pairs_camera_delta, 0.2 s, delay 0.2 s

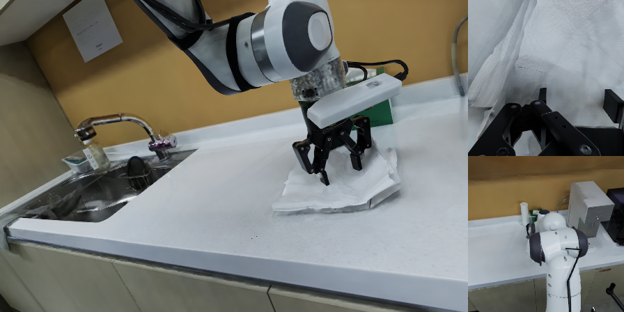R 202 38 566, 35 87 35, -91 40 -8, 61. Camera 299, -34 -88 -32

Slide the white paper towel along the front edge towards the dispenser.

position x=-28 y=+2 z=+98 rotation rx=+0.1 ry=-0.1 rz=+0.2
